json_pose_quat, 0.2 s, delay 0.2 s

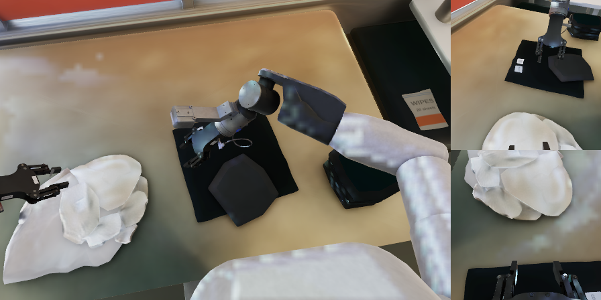R 423 107 136, -10 70 -71, 99 7 -7, 49. L 380 396 219, 31 -70 -64, -91 -42 3, 38. Camera 116 58 840, 39 -7 -92, -17 -98 0
{"right": {"position": [0.423, 0.107, 0.136], "rotation": [0.300, -0.640, -0.667, -0.235], "gripper": 0.049}, "left": {"position": [0.380, 0.396, 0.219], "rotation": [0.237, 0.767, -0.483, 0.349], "gripper": 0.038}}

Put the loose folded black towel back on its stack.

{"right": {"position": [0.429, 0.047, 0.106], "rotation": [0.270, -0.616, -0.711, -0.204]}, "left": {"position": [0.389, 0.373, 0.225], "rotation": [0.247, 0.744, -0.505, 0.360], "gripper": 0.039}}
